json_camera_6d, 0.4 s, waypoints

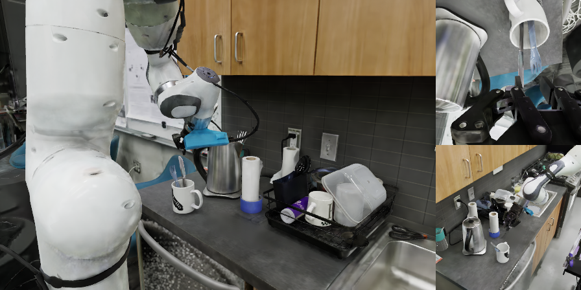R -103 21 1016, -23 61 76, -93 10 -36, 33. Camera 520, -1 -97 -25
{"arm": {"position": [-0.103, 0.021, 1.016], "rotation": [0.296, 0.785, -0.545, -0.927, 0.097, -0.363], "gripper": 0.033}}

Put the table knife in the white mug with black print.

{"arm": {"position": [-0.104, 0.022, 1.018], "rotation": [0.297, 0.785, -0.544, -0.926, 0.097, -0.365], "gripper": 0.033}}
